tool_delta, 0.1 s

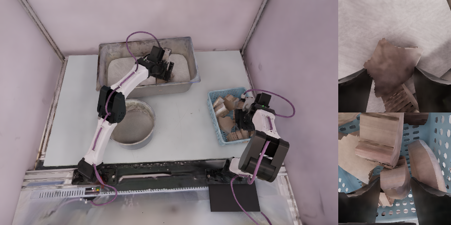R 370 910 384, 2 95 32, 100 -2 -1, 54. L -25 890 693, 34 76 55, 90 -10 -41, 67. Camera 966, 1 89 46, 100 -1 0

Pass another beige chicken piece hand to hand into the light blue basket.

R501495498503501500501 L500500500500500500481
